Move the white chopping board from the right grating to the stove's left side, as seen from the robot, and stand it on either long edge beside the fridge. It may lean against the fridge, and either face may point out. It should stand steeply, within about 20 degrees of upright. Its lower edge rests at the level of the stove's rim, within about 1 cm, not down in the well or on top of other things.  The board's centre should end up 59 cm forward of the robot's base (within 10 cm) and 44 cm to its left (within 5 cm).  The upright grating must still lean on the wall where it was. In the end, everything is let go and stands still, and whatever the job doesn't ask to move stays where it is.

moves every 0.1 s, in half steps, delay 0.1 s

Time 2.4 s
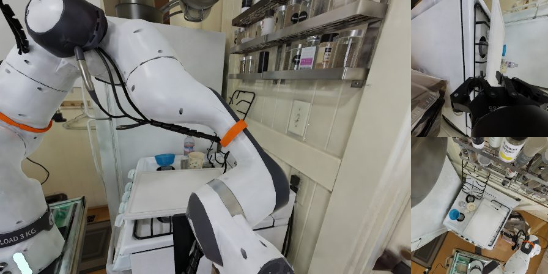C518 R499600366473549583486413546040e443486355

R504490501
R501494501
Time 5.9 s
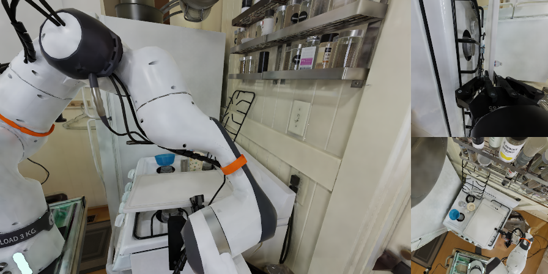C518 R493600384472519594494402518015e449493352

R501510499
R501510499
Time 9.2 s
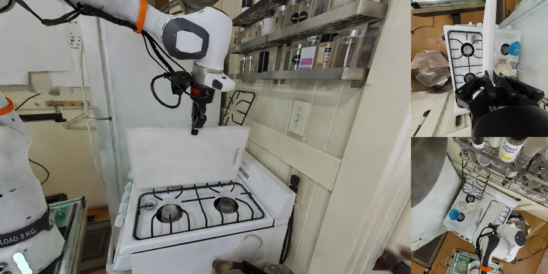C518 R490543406484597521480476595015e390459347

R454362542490504488490
R465362520495504487490
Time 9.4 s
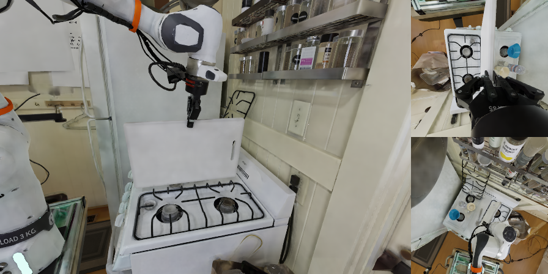C518 R485536414486598513478484596015e389459348

R472372504498506487490
R481394494498506490490
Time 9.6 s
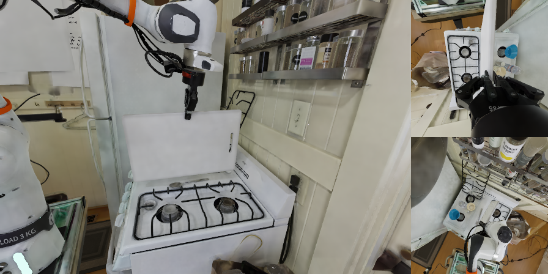C518 R483532416486598513478484596015e388459348

R486414492501506490490
R488428492502506491490
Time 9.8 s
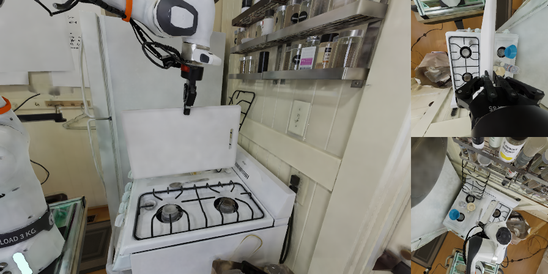C518 R483528416487598512478485596015e387458348

R490436491501504493490
R490438491501504493490
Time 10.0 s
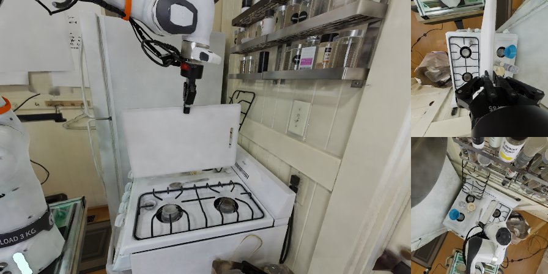C518 R482528416487598512478485596015e387458347

R491438492501504493490
R491442495502504491490
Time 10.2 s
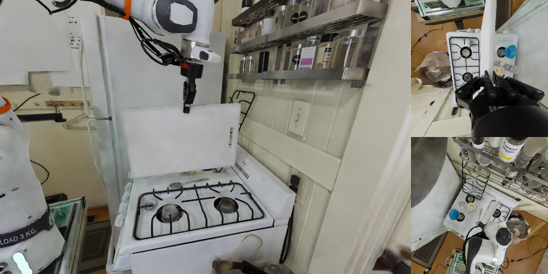C518 R482526415488599512478486597015e386458347

R491456498503504494490
R493476499
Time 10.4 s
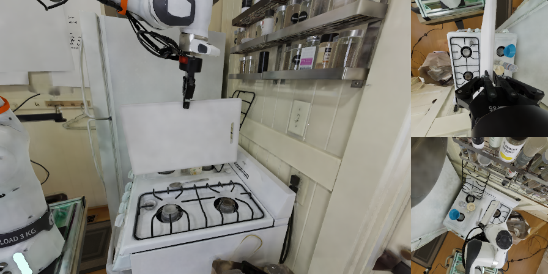C518 R482520415491599513479485597015e384458346

R497496500
R503510503
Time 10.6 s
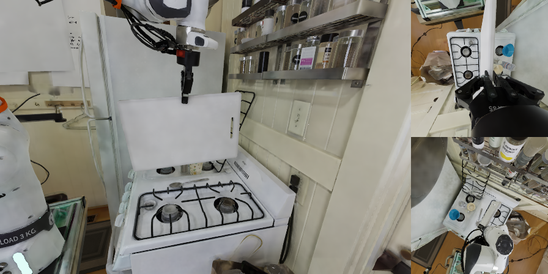C518 R480518414491599514480485597015e383458344

R507516504
R507516504
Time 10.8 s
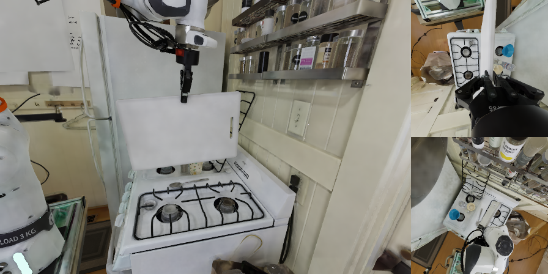C518 R480518414491599513480485597015e383458344

R507514504
R507508504
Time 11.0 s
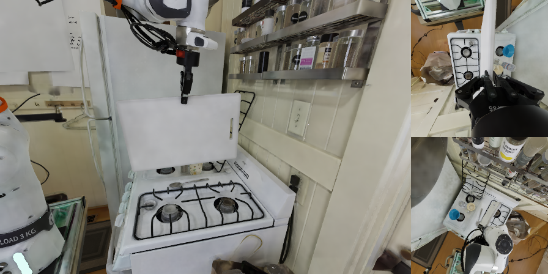C518 R480520415490599512480486597015e384458345

R506502503
R506498503
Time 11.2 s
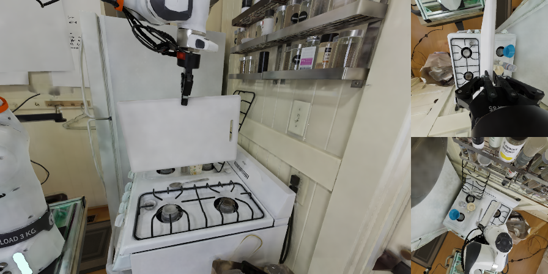C518 R481520415490599512480486597015e384458345

R504496501
R501496501
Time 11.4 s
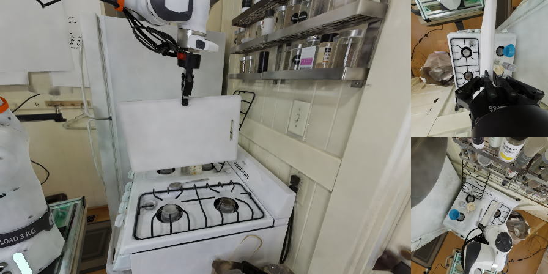C518 R481520415491599512480486597015e384458345

hold
hold
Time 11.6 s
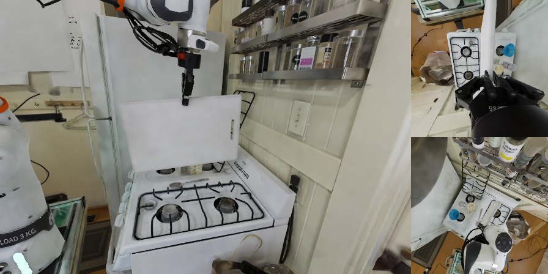C518 R481520415491599513480486597015e384458345

R499498499
R499498499
R499498499
R499498499
R499498499
R491486510500498500490
R484474520500496500490
R465448547500492503490
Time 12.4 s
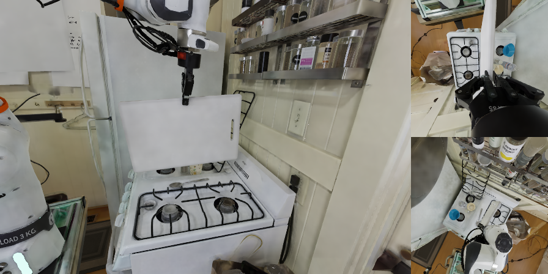C518 R481520415491599513480486597015e384458345

R448426571499490504490
R431410602497490506490
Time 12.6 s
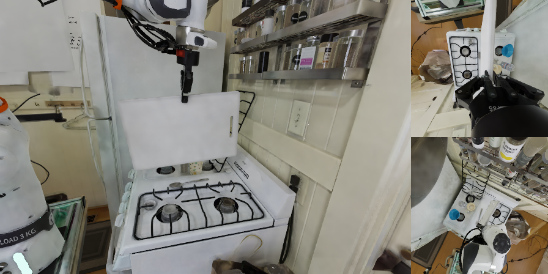C518 R479516419492599513476486596015e384458346

R420406628498492509490
R421420650498496509490
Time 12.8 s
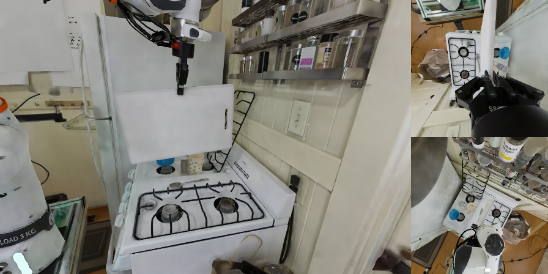C518 R474510424492599512474486596015e383458346

R427438664499500510490
R441460674498502509490
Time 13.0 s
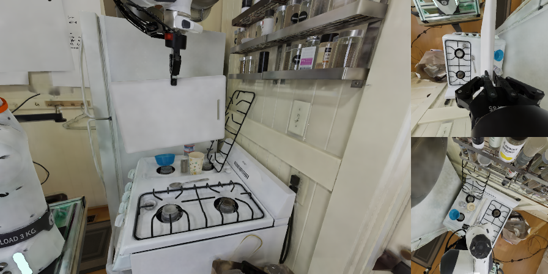C518 R466503434492599512472486595015e384458349

R449474679498504509490
R461484684498506509490
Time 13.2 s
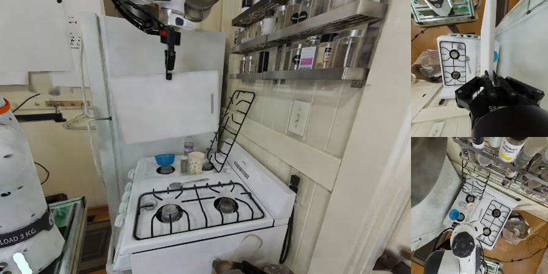C518 R460499446492599512471486595015e386459353

R465488688498506509490
R472502689498506509490
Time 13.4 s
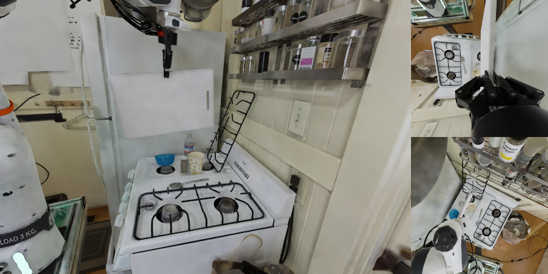C518 R455497462492599512472486595015e391460361

R478516692498504509490
R483552680496504507490
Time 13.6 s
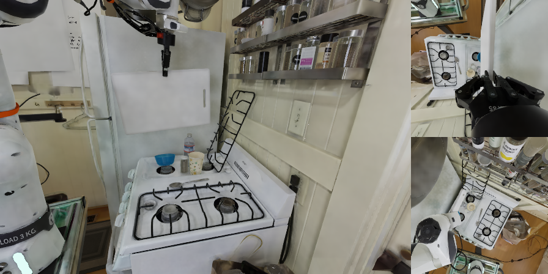C518 R451497471491599513472485595015e394462367

R488586669496504507490
R498630632496504504490
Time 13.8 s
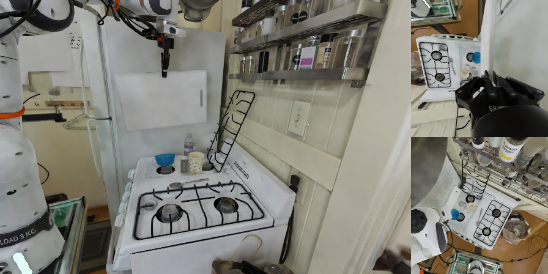C518 R447500487489599513472485595015e399466377

R508660600496506502490
R517672562497506500490
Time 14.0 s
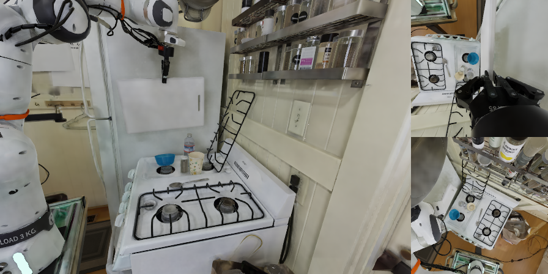C518 R446510496488598513472485595015e402469383

R517674526497506500490
R511654500496506502490
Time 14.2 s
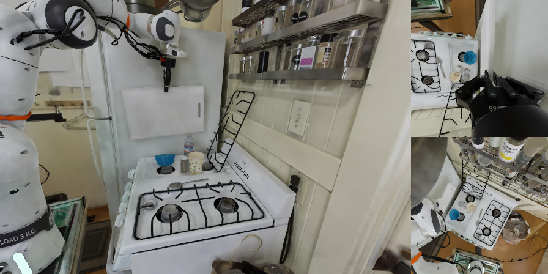C518 R447520500488598513472484595015e402470385

R505630486
R502598480
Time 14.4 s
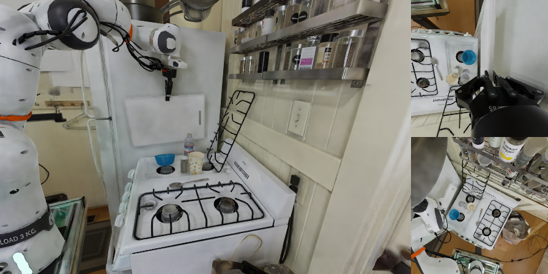C518 R448531502488599512474485595015e403471386

R502574480
R502546480
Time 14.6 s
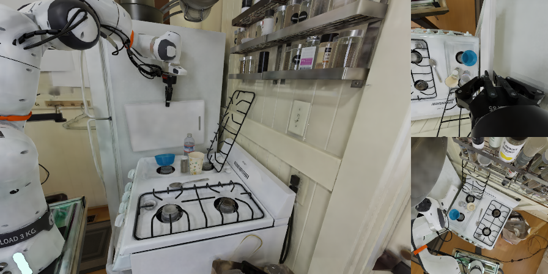C518 R448538502488599512474486596015e403471386

R501526482
R501514482
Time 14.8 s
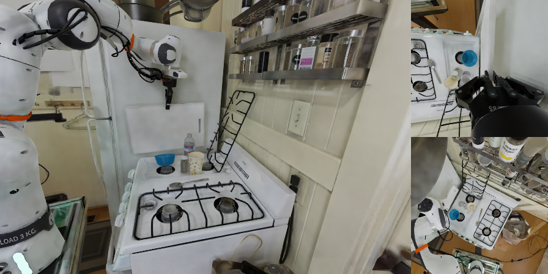C518 R448541502488599512475486596015e403471386

R501510482
R501510482
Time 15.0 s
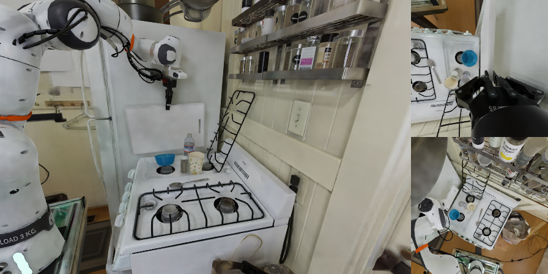C518 R448541502488599512475486596015e403471386

R501510482
R501510482
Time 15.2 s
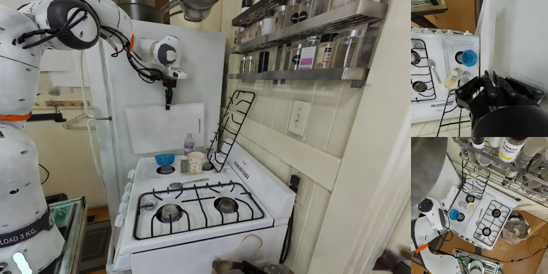C518 R448541501488599512475486596015e403471385

R501508484
R500504492
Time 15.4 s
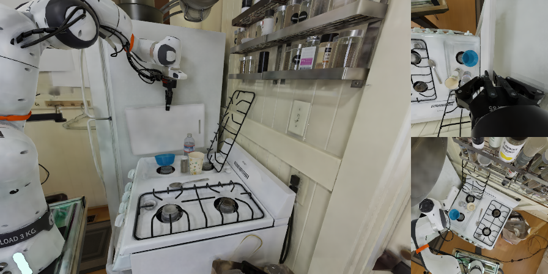C518 R448542500488599511475486596015e402470384

hold
hold
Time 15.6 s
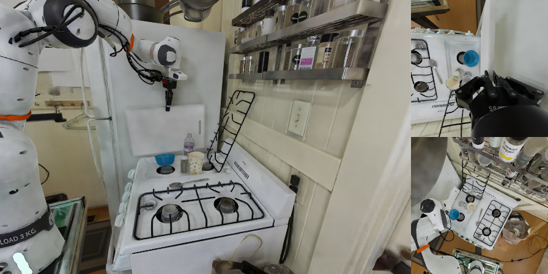C518 R448542499488599511475486596015e402470384

R497498503
hold
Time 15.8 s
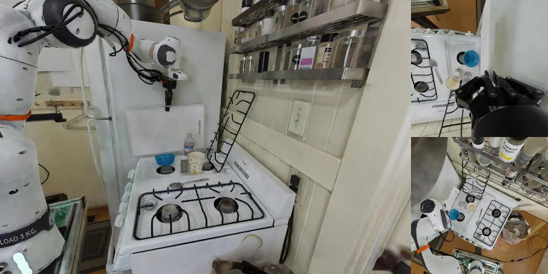C518 R448542499488599511474486596015e402470384

hold
hold
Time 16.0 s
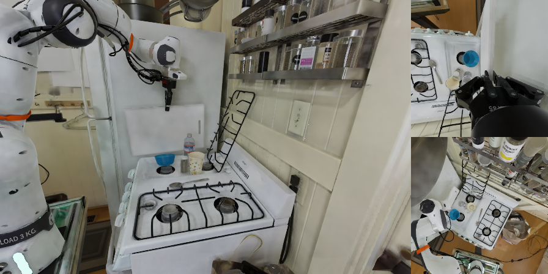C518 R448542499488599511474486596015e402470384

hold
R501502499
R501504496
R503510494
R503514494
R501516496
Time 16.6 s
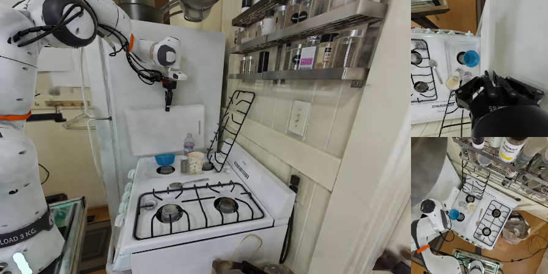C518 R448543499488599511475486596015e402470384

R498516496
R506518500500498503490
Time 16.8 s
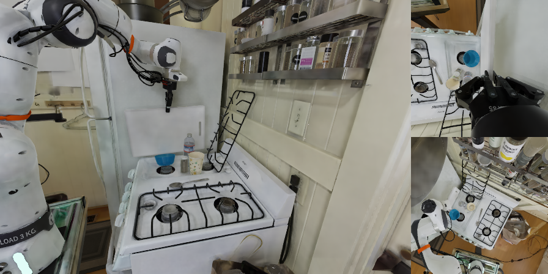C518 R449544498488599511475486596015e402470384

R511520502499498507490
R519522503498498511490
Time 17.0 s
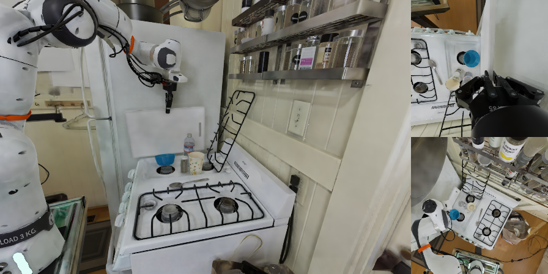C518 R449545498488599511474486596015e403470384

R522524509498500514490
R519526512498500514490
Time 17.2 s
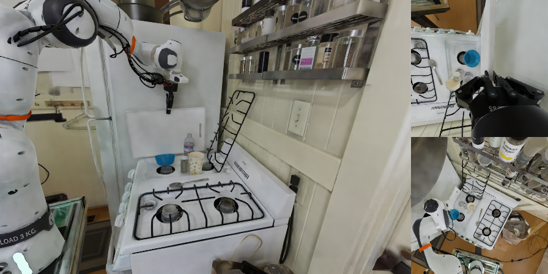C518 R451546497486598511475486596015e403470384

R512524514496498513490
R504520517496498510490
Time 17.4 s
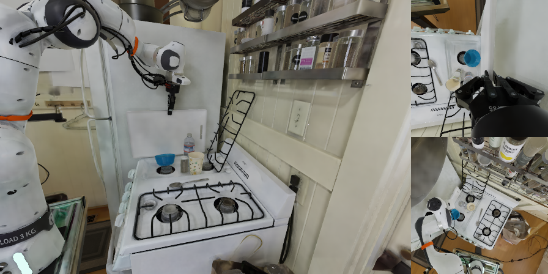C518 R452547497485598511476485596015e404470384

R496518516495496509490
R494514516496496507519
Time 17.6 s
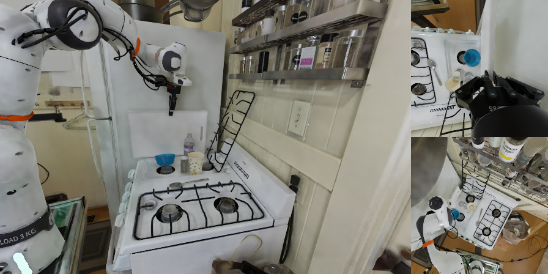C518 R453548497484598511476485596015e405471385

R492514514496498507519
R493512513496498507518
